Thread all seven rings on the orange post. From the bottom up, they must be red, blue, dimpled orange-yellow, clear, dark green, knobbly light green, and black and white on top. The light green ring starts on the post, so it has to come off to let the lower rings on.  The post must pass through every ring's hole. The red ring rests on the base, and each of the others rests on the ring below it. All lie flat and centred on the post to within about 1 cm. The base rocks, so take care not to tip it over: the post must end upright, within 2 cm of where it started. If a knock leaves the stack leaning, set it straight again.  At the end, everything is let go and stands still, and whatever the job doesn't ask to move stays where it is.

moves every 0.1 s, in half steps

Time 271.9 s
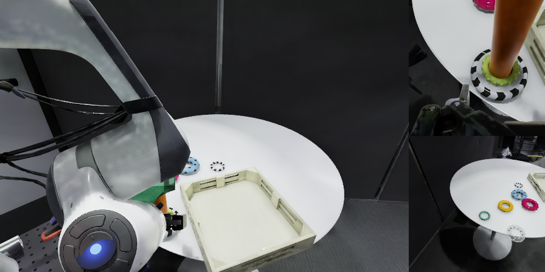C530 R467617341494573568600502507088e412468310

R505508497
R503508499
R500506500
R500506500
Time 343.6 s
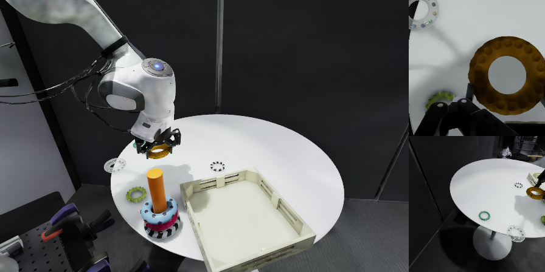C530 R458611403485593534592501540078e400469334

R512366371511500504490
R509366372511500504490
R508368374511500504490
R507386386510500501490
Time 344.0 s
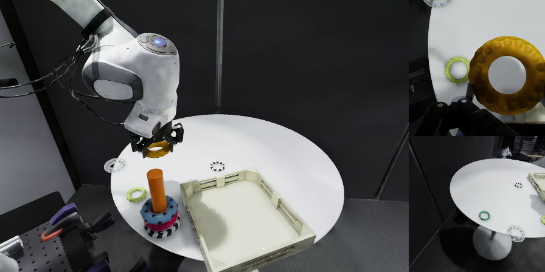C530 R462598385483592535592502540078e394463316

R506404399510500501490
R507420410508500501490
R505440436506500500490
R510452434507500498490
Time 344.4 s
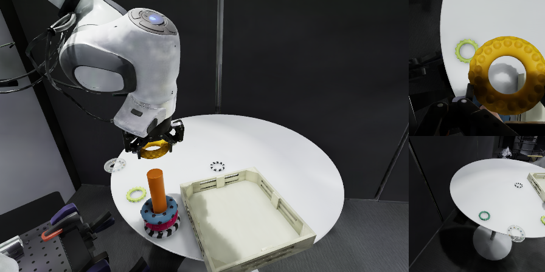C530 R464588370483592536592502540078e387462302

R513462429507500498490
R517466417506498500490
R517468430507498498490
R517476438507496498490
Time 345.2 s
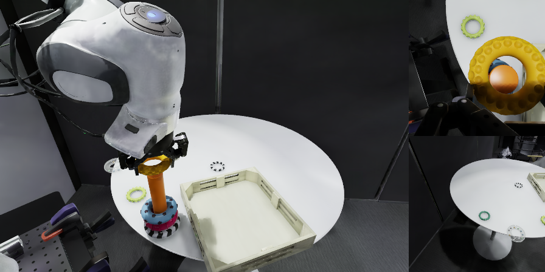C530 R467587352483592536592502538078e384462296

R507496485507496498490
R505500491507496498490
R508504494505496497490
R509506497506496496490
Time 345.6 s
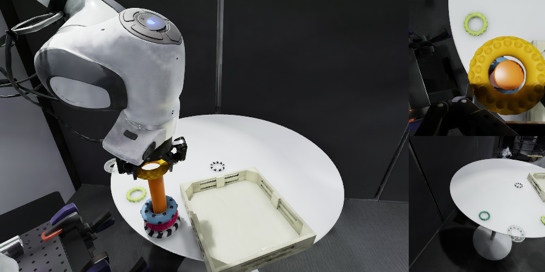C530 R466589351481591536592503539078e384462296

R513504498506496496490
R512502502508498494490
R511498506508498494490
R512494508508498494490
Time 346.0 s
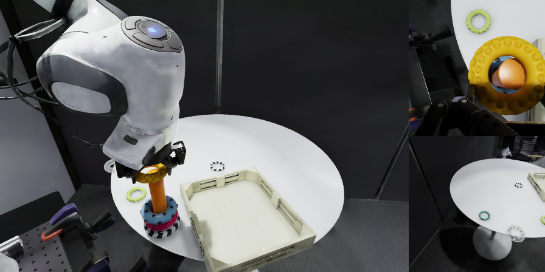C530 R466591350481592535592504539078e385462297

R514490509508498494490
R516488510509498492490
R516488510509498492490
R516488510509500492490
R516488510508500494490
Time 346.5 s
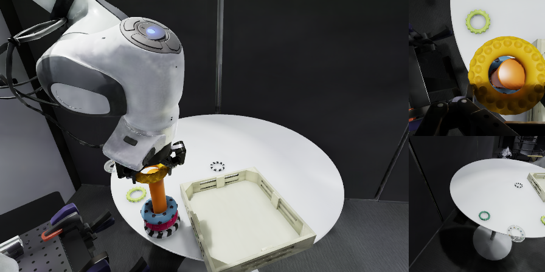C530 R466591350481592536592504540078e385462297

R513488506508500494490
R509490503506498496490
R506492500
R504494499
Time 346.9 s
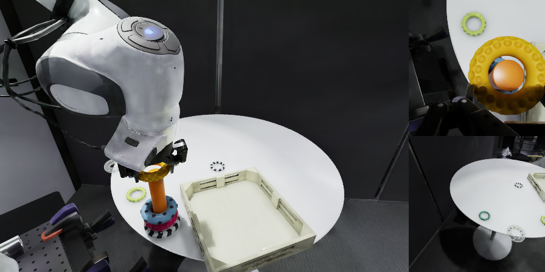C530 R467590351483591538591500540078e385462297

R503494499
R502494501
R499496502
hold
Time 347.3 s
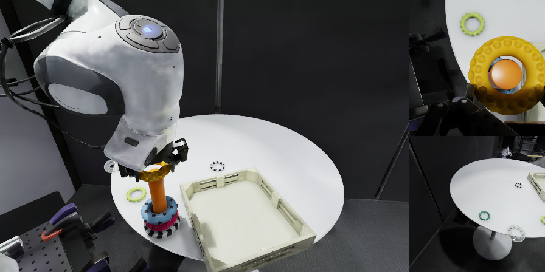C530 R468590351484591539591499540078e385462297

hold
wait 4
R502504501
R505506504
R504514506
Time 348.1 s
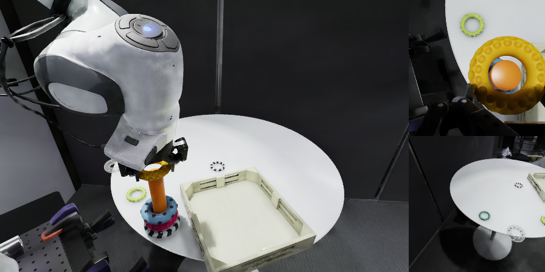C530 R468589351484591539591499540078e385462297

R507522504
R507530504
R509536503
R509544503
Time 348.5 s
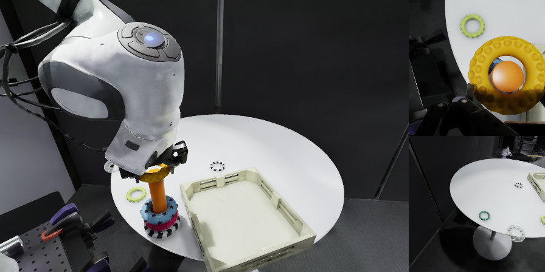C530 R467592352483590540592500540078e387462299

R511548504
R511568504
R512586502
R511598499
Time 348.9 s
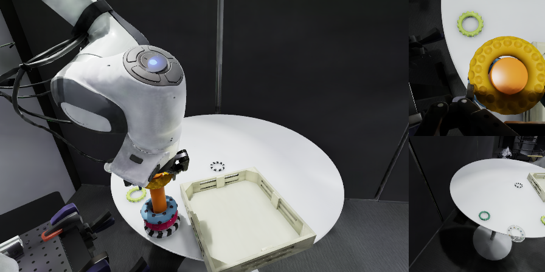C530 R468597353483589541592499539078e391462303

R510600495494498500490
R511588493492498499490
R515574494492498497490
R516560495495498496490
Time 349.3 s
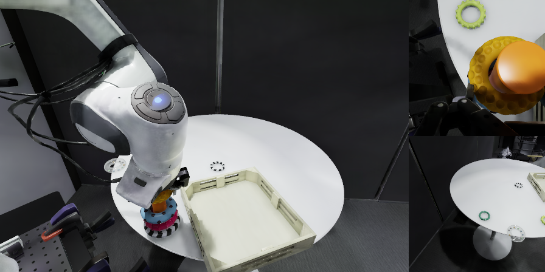C530 R467610352482590541592501539078e400464313

R514550496495496496490
R511538497495496496490
R511534499495496496490
R510530501495498496490
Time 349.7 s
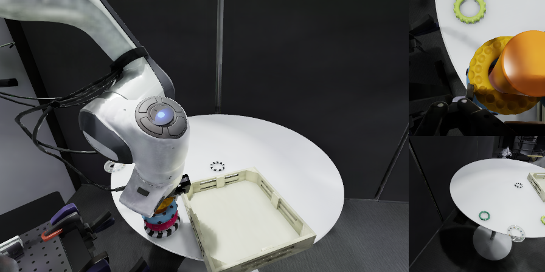C530 R468614352482590541592501539078e404466318

R508530501495498496490
R507530498495498496490
R505526497495496496490
R504520495495496496490
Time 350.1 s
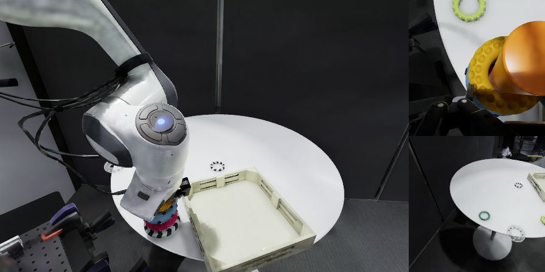C530 R467617352482590541592501539077e405466320

R504516495495496496490
R505512497495498496490
R505510497495498496490
R505510497495498496490
R505510497
R505510497
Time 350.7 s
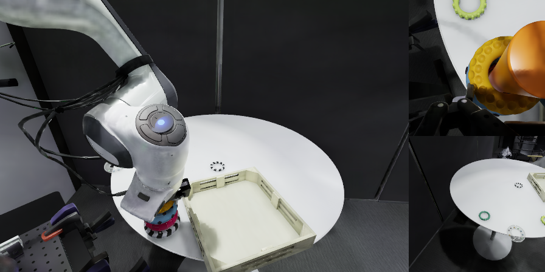C530 R468617352483590540592500539077e406467320

R503510499
R503508499
R503506499
hold
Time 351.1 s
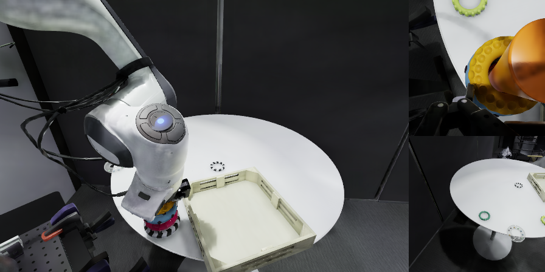C530 R468619352483591538592500540077e406467322

hold
R503498497
hold
hold
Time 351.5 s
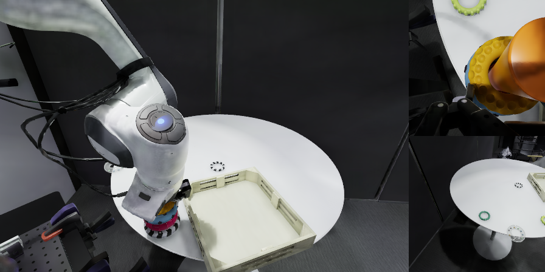C530 R468619351483591538592500540077e406467322

hold
hold
hold
hold
R497498501502500501514
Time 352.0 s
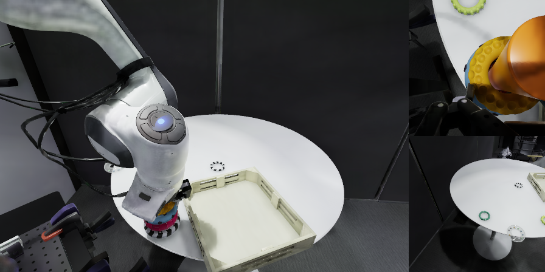C530 R468619351484591538592500540077e406467322

R497500501501500503511
R497500501501500503511
hold
hold
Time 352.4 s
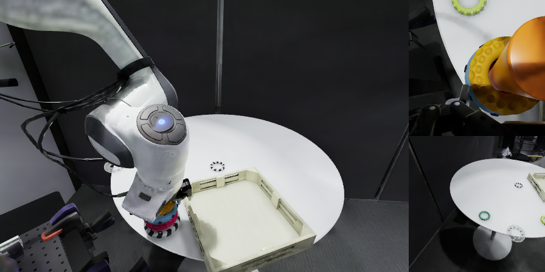C530 R468619351483591538592500540088e406467322

hold
hold
hold
hold
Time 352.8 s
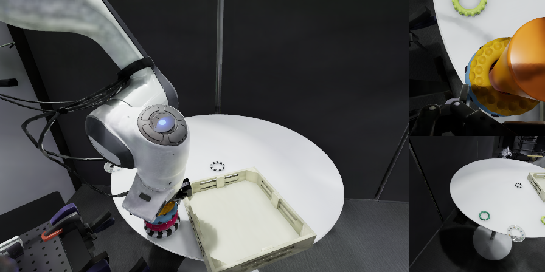C530 R468619352483591539592501540088e406467322

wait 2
R507496485
R511494472
R520484454
R525476439
R517436457
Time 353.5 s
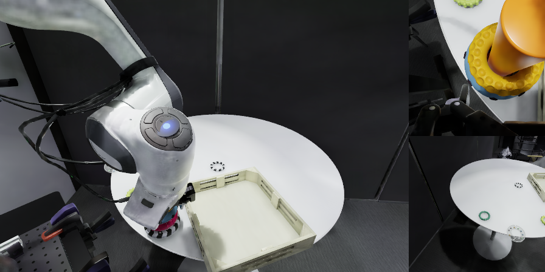C530 R471617346483591538592501539088e406467319

R506398483
R490362522
R479340550
R459344573505504497500
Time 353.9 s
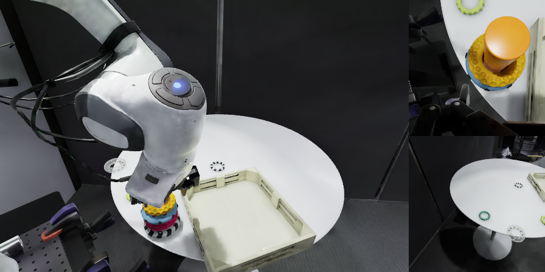C530 R472602347481591537591502541088e398463309

R441358588503504497500
R426404589501504496500
R420444583
R418476574
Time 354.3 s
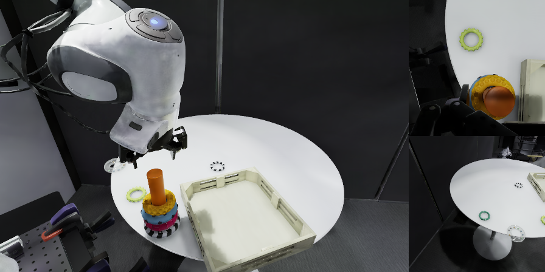C530 R466587360481590540591501541088e386462298

R442494548
R448510548497504495500
R449520552497506495500
R440526564499506496500
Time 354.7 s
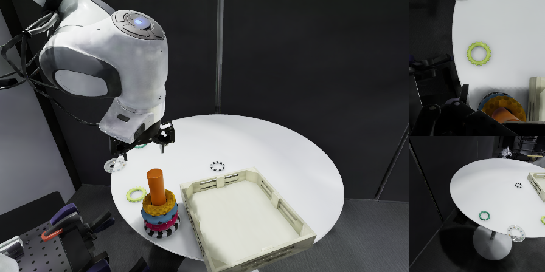C530 R456588369480590538591503541088e383462297

R451520553499506496500
R451526553500506494500
R453534552500506494500
R447544558499506496500
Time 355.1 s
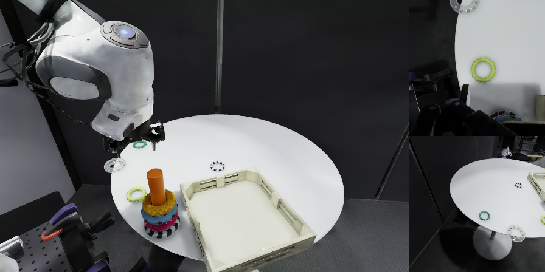C530 R449592377480590540591502541088e383462299

R458538545497506495500
R458544545497504495500
R458550545497506495500
R451556551497504495500
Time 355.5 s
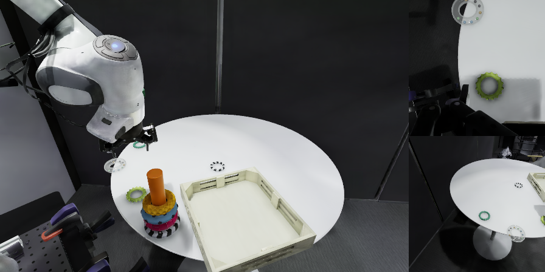C530 R441597385480589540592503539088e386462304

R462548538496502494500
R462552538496500492500
R463554540498500493500
R458560549498500493500
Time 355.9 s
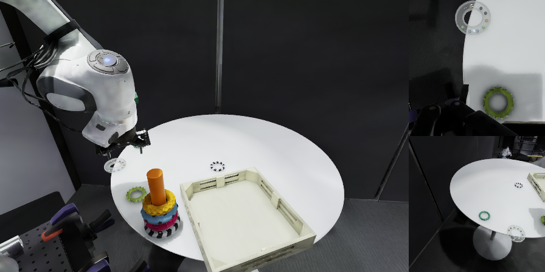C530 R434604391480589540592503538088e388462312

R470548539496500492500
R470552540496500492500
R468556544496500492500
R462562551498500493500
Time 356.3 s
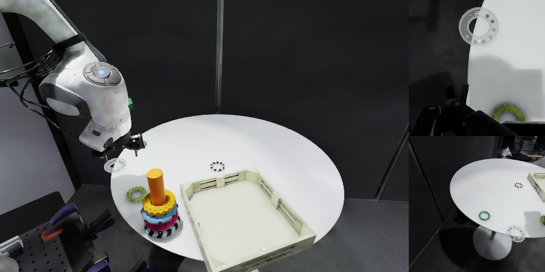C530 R428610397481589541592503538088e389463320

R472552539496500492500
R470556540494500492500
R469558542496500492500
R460562550496500492500
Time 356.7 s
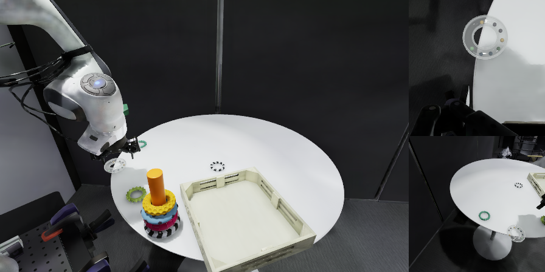C530 R421618404481589541593503538088e390466332

R471552537496500492500
R473552535494498492500
R478548533496500492500
R481544532496500492500
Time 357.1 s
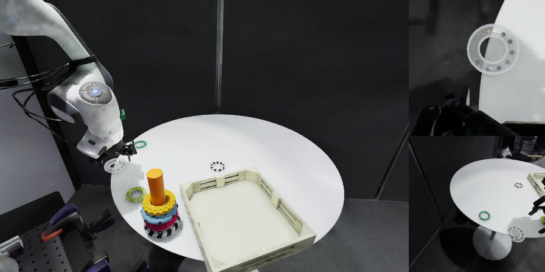C530 R416625410481589541593502538088e390470342

R484538524496500494500
R487534519496500494500
R490530516496500494500
R493526515496500492500
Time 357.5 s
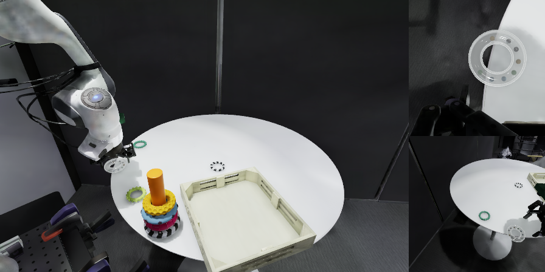C530 R413630414481590540593503538088e390474348

R494522511496500492500
R493520508496500492500
R494518506496500494500
R494512498497500495500
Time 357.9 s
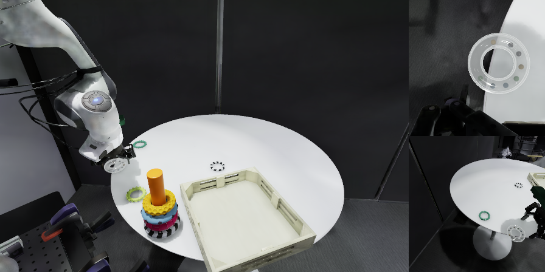C530 R412632416481590540593502538088e390476351

R495508490497500495500
R496504488497500495500
R497500491497500495500
R497500491497498495500
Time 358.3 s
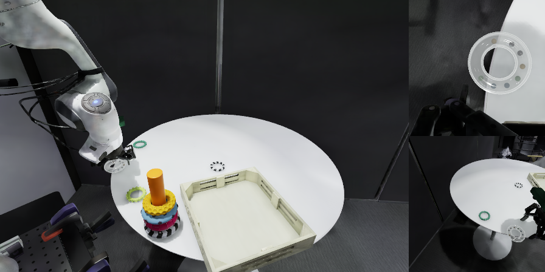C530 R412633415482590540593502537088e390476352

R497500491497498495500
R497500491497500495500
R497500491497500495500
R497498491
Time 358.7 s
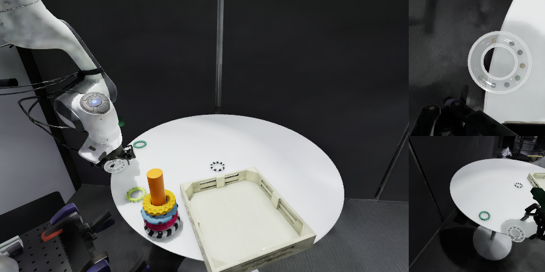C530 R412633415482590540593501538088e390476352

R496498492
R498498493
R497498495
R499496496
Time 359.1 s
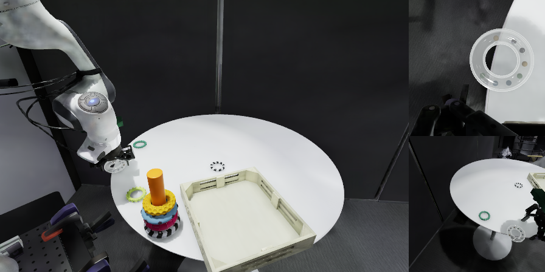C530 R412634414484591539593500538088e390476352

R499496497
R500496500
R499494502
R499494502
R499494502
R499496502
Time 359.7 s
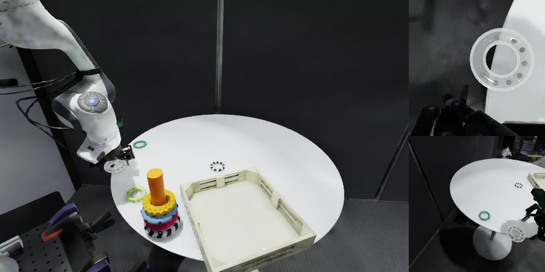C530 R412633414484591539593500538088e390476352

hold
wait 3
R498510506
R498518512
R499526516
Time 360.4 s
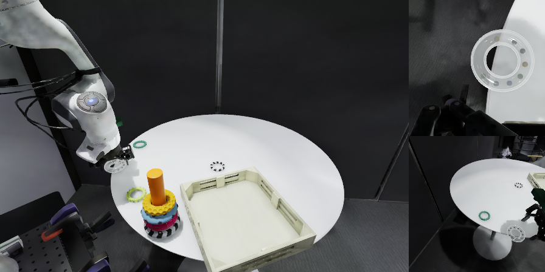C530 R412633414484590540593500538088e390476352

R499534521
R500540525
R501546528
R501542530
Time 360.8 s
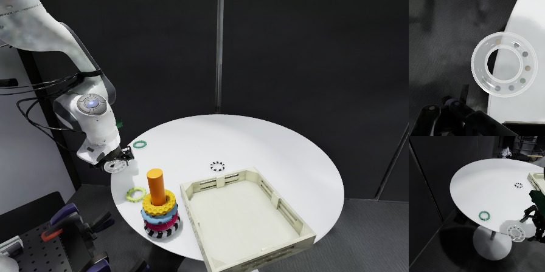C530 R411635416484590540593500538088e390477353

R498536531
R497530533
R497524533
R499522527
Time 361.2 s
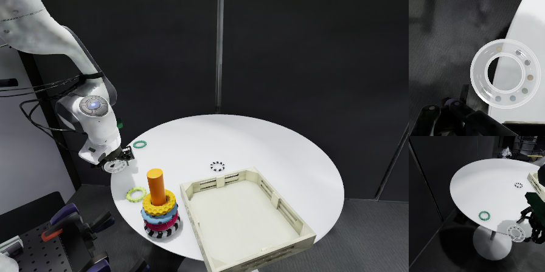C530 R410637419483590540592500539088e390479356

R500520525
R500522525
R499520521
R501520511
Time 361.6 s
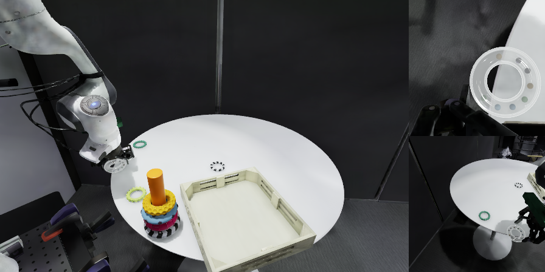C530 R409637421483590540592500539088e389480357

R502520501
R503520499496504501500
R504520499
R504520501
R504518501
R504518501
R504518501
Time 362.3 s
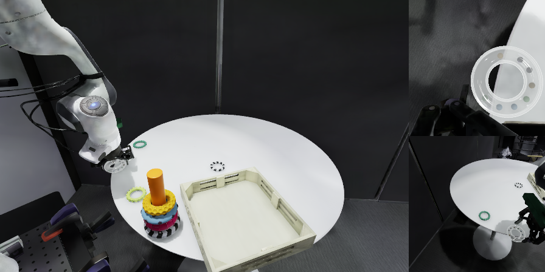C530 R409638421483590540592500539088e389480357

R503516503
R503512505
R502508507
R503504505
